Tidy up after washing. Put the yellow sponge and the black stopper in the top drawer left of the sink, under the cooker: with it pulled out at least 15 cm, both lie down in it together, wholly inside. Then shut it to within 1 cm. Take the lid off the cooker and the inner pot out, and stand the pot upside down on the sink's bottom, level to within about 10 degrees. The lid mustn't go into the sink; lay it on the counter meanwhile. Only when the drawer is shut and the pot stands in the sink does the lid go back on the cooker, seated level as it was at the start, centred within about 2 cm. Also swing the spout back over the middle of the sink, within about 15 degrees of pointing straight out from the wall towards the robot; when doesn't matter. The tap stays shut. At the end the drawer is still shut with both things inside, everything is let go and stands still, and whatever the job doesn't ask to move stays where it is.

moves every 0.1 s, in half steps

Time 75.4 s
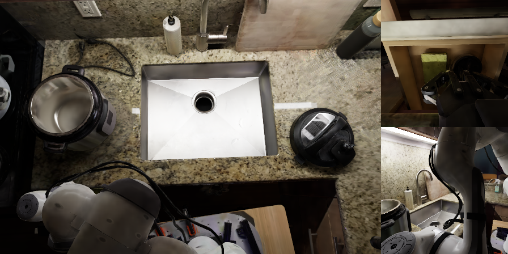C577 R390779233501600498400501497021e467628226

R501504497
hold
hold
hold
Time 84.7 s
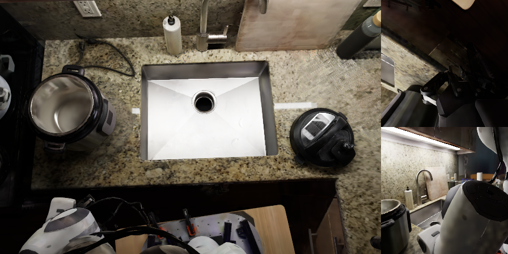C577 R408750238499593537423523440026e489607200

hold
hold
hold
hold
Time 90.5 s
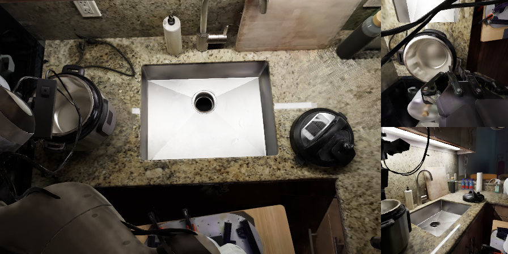C577 R403682287500600499504499400026e491607207

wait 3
R500520504
R500538504
R501552506
R501556506
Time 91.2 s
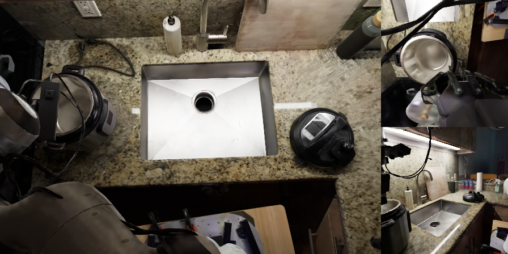C577 R403687287501600499504499400026e491607207

R502550508
R501538509
R499532510
R496526509
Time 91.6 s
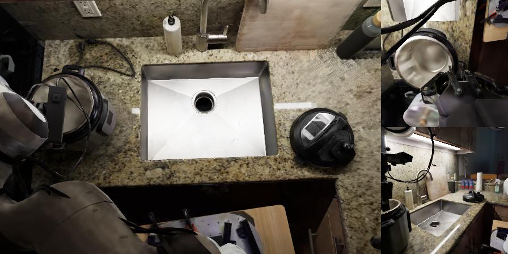C577 R404692286501600499503499400026e491607207

R495524510
R495522510
R495522510
R495524510
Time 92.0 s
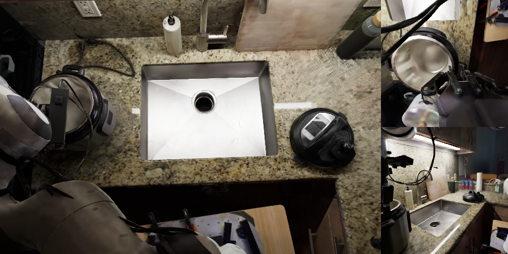C577 R404694286500600499503499400026e491607207

R493522511
R494518513
R494512513
R494510513
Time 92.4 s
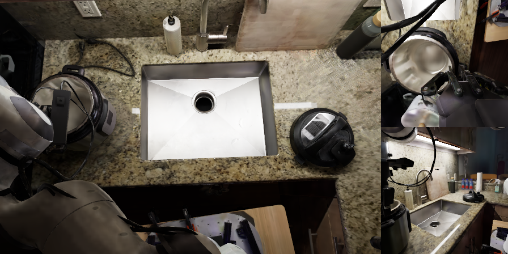C577 R404696286500600499503499400026e491607207

R492508514
R491508512503500501474
R493508511502500499474
R496506509502500499476
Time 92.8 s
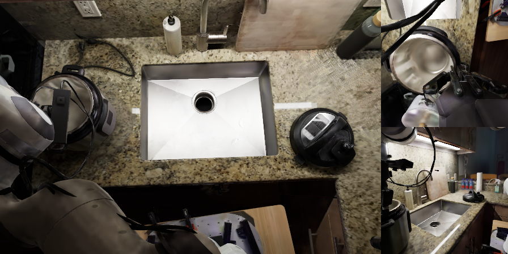C577 R404697287500600500503500400013e491608208

R497502507500500500486
R498502501499500498488
R498502501499500498488
R498502501499500498488
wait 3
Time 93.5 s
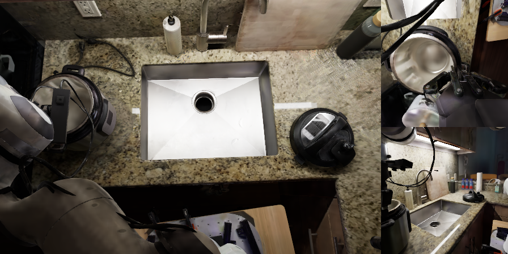C577 R403697288500600500503500400012e491608208

hold
hold
hold
hold
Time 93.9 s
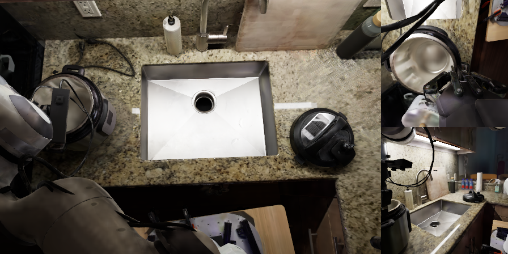C577 R403697288501600500503500400012e490608209

hold
R498492492
R495480484
R494460483
R494438483
R494410483
R494386483
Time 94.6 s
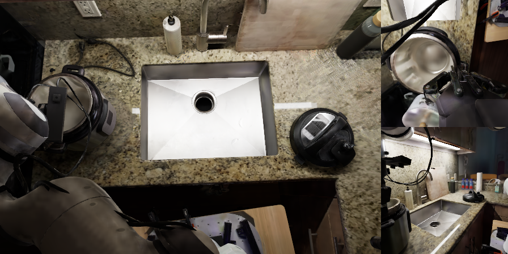C577 R403695288502600499503499400012e490608209

R496372482
R493364481
R492360479503498505490
R492356479501498506490
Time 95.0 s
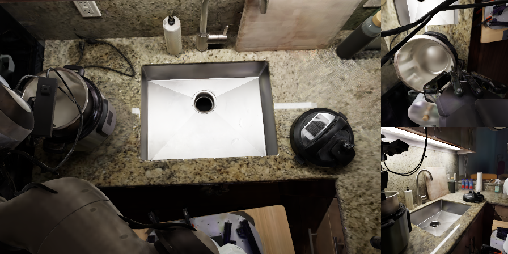C577 R404683288504600499502499400012e490608209

R490354487502498508490
R490358487502498508490
R491338496505498509490
R500500500500500500490
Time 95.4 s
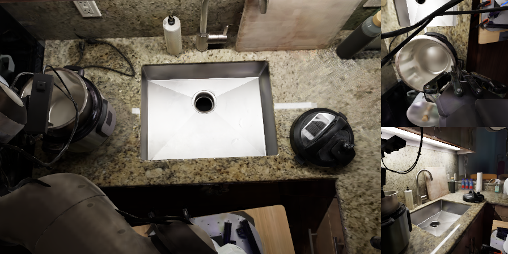C577 R403681288506600496503496400011e489609211

R500500500500500500490
R500508500
R497500507
R496496509506500506490
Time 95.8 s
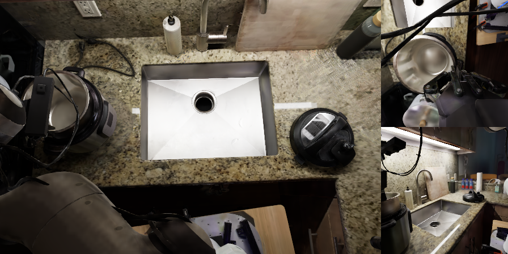C577 R404683287508600495502495400008e488610212

R497492511506500506490
R498488504503500505500
R498484497503498505500
R496484493503498505500
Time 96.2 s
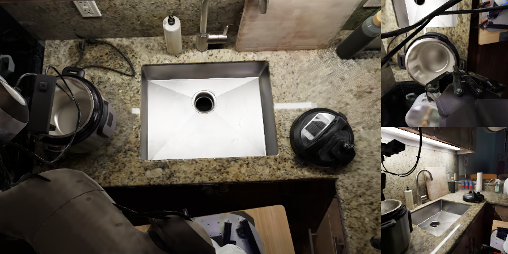C577 R404684289508600496502495400000e488610212

R498484492
R500486488
R500490488
R501494490
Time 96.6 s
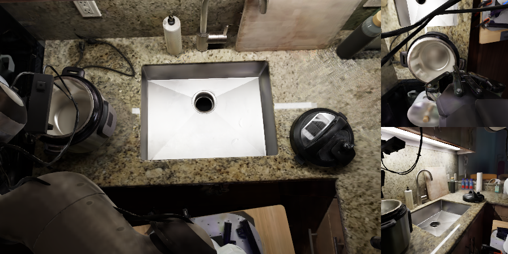C577 R403682289506600498502497400000e488609211

R504502491
R505506492
R502506496
R502504499
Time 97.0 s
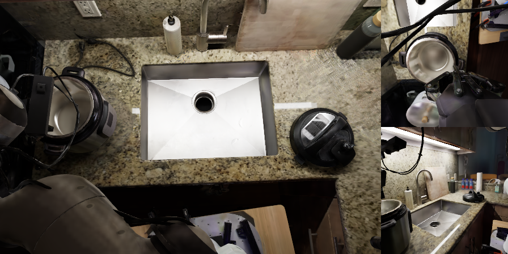C577 R403682288506600497502497400000e489609211

hold
hold
hold
hold
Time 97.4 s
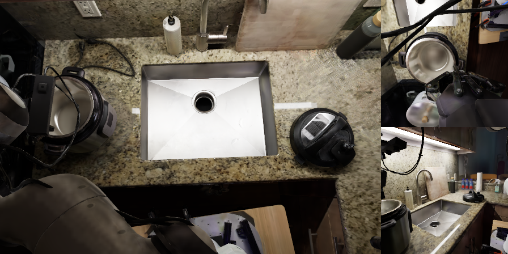C577 R404682288506600497503497400000e489609211

hold
hold
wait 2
R500510500502500503514
R499516498504500507513
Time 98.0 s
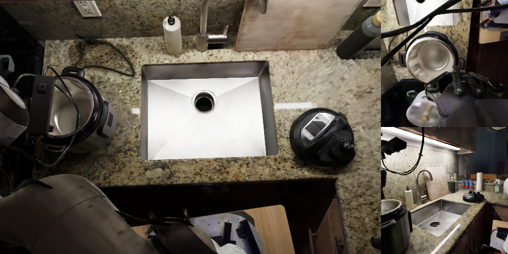C577 R403683288505600497503497400007e489609210

R501522497505500509511
R504516495503500505500
R506514494503498505513
R504514495506498506513
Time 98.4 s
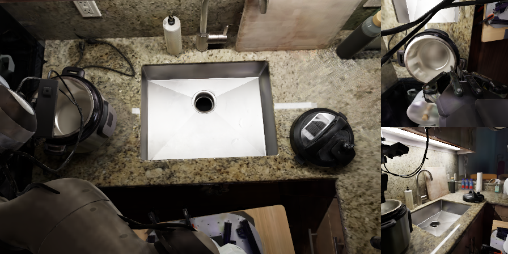C577 R403685288501600499503499400020e491608209

R504516495507498507511
R506518494504500507500
R506512494
R507506496
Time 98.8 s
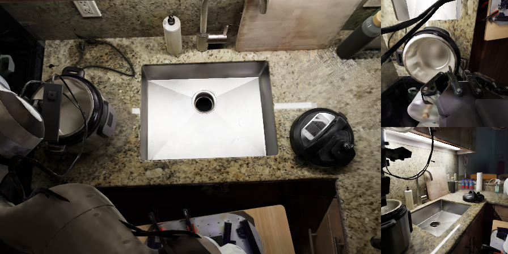C577 R403688288498600502503502400027e492607207

R503502498
hold
hold
hold
R505514497
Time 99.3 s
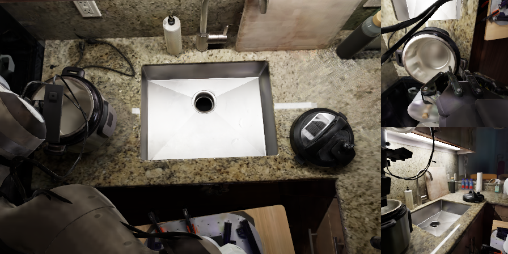C577 R403688287498600502503502400027e492607206

R506526494499498498500
R507534493
R506534494498498497500
R505528497
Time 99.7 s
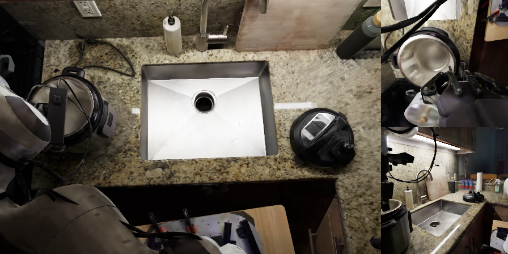C577 R404692286499600501504501400027e493607206

R502524499
R500520500
R498520501
R497520502
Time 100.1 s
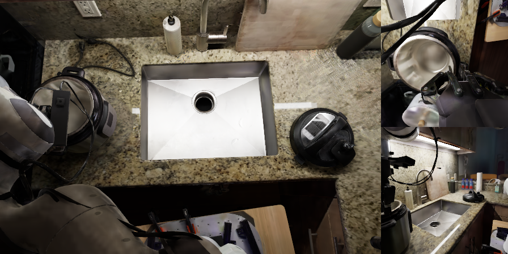C577 R404695286499600501504501400027e493607206

R498520504
R498514504
R496510505
R496506505
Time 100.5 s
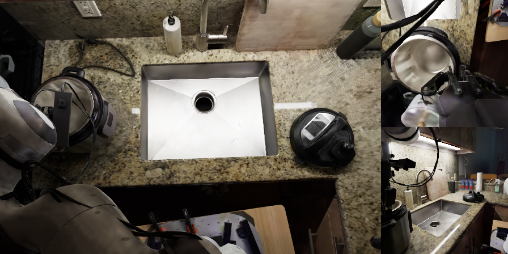C577 R405697285499600501504501400027e493607206

R496504505
R496504505
R496504505
R496504505
R496504505
R496504505
R496502505
R496500505
R496498505
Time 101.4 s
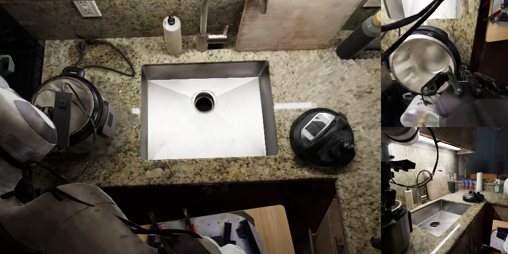C577 R404698286499600500504500400027e492607207

R498496504
R498496504
R501498502
hold
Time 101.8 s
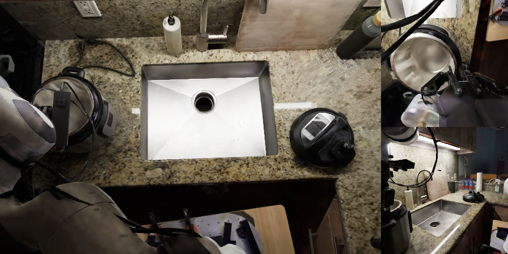C577 R404697286499600501504501400027e492607207

hold
hold
hold
hold
R502500499499500498473
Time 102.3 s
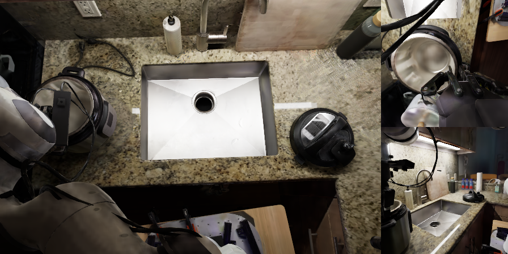C577 R404697286499600501505501400025e492607207

R502500499499500498473
R502500499499500498476
R500500500499502498485
R502500503500502500488
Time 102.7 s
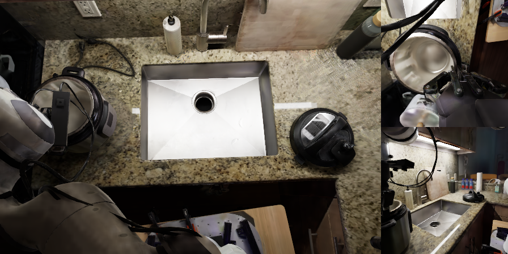C577 R404697286500600501505501400012e492607207

R504500502500502500488
R504500502500502500488
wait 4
R502492499504502500490
R502486496509502499490
R503478493511502498490
R504472491513502499490
R503464489513502499490
R503458489512502500490
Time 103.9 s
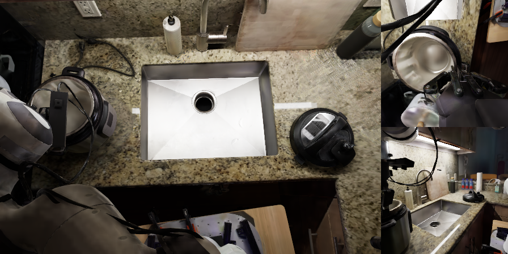C577 R404696286501600503505503400012e492607206

R503462486509502499490
R503466486507502500490
R503472486507500500490
R503474486
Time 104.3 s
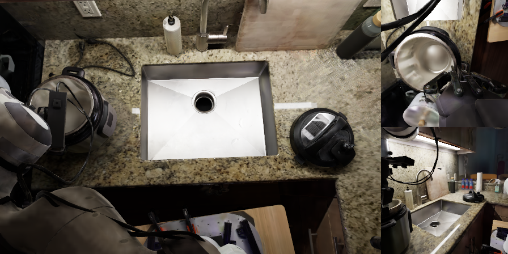C577 R404695286501600504504504400012e492607206

R503476486
R503476486
R503478486
R503484486
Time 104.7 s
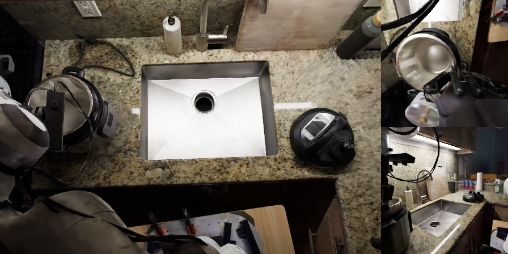C577 R404692286501600507504507400012e493606204

R502494487
R501502490
R499508491
R499508494
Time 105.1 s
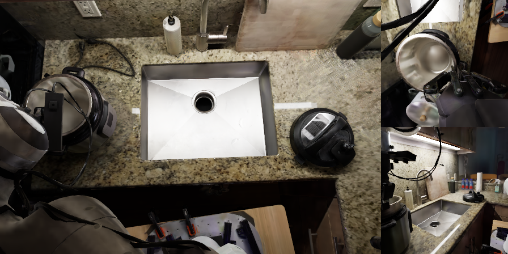C577 R404690285501600508505508400012e494606203

R499508494
R499508494
R499508494
R499506494
R499504494
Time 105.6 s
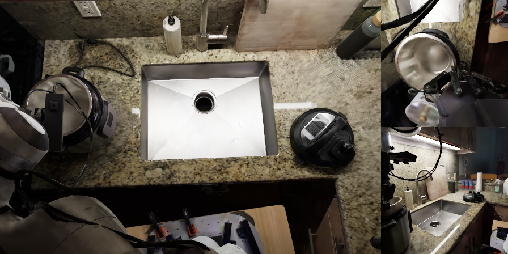C577 R404691285501600508505508400012e494606203

R499504494
R499502494
R500502496
R500502496
R500502496
R500502496
R500502496
R500502496
R500502496
R500502496
R500490496
R499480494
R497470495
R497458495
R497448495
R497442495
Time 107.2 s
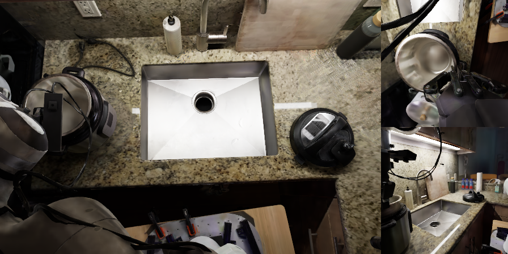C577 R404689285501600509505508400012e494606203

R497452495
R497462495
R497472495
R498476497
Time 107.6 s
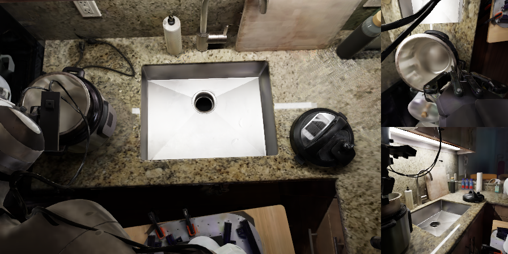C577 R404686285501600509504509400012e495605202

R498478497
R497478495
R497480495
R497484495
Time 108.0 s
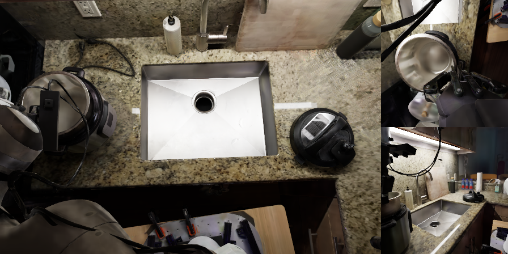C577 R404685285501600509504509400012e495605202

R497486495
R497486495
R497486495
R497486495
R497486495
R497486495
R497486495
R497486495
R497486495
R497488502
R495492508
R495492508
R495486508
R495480508
R495474508
R495470508
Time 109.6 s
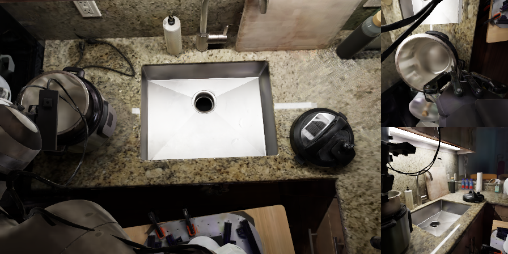C577 R404684285501600508504508400012e495605202

R495476508
R495482508
R495486508
R494490509
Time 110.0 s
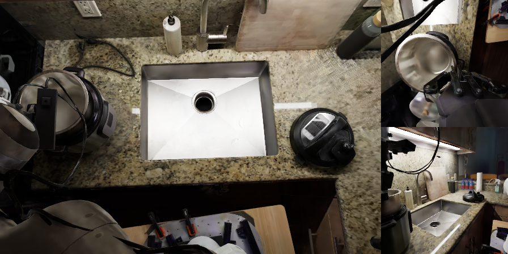C577 R404683285501600508504508400012e495605202

R494490509
R494492509
R494496509
R495500508
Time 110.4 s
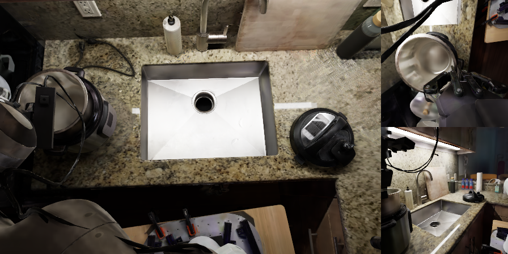C577 R404681285501600507504507400012e494605203

R495502508
R494502506
R494502506
R494502506
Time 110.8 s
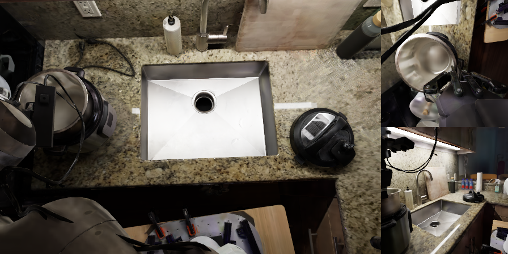C577 R404681285501600506504506400012e494606203

R494502506
R496502505
R496500505
R496500505
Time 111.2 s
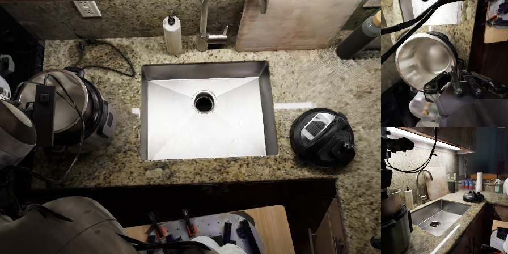C577 R404681285501600506504506400012e494606203

R496500505
R496500505
R495500503
R495500503
R495500503
R497500502
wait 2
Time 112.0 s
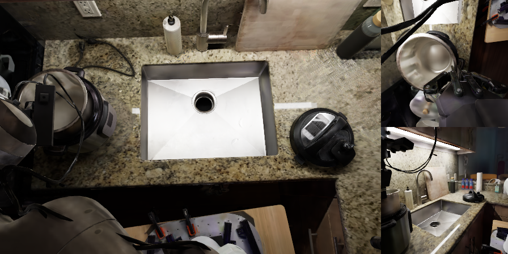C577 R404681286501600507504507400012e494606203

hold
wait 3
R502490499
R502476499502500499490
R502464499503500501490
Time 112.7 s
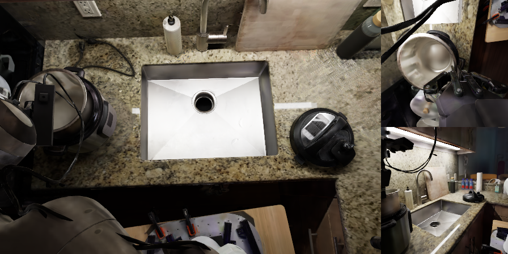C577 R403681286500600507504507400012e494606203

R502452499504500500490
R502458496
R506464494
R508472490
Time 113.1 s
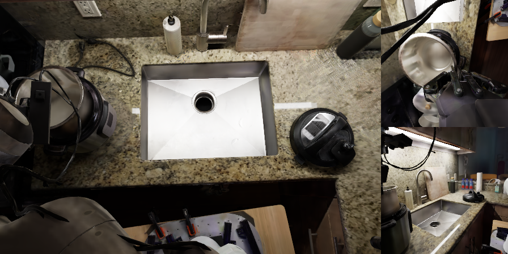C577 R402678287499600509504509400012e494606203

R512478488
R512480488
R512482488
R512486488
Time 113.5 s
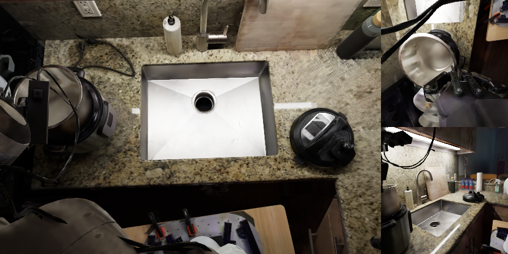C577 R402676287499600509505509401012e494606203

R511492491
R507498493
R506502494
R505502497
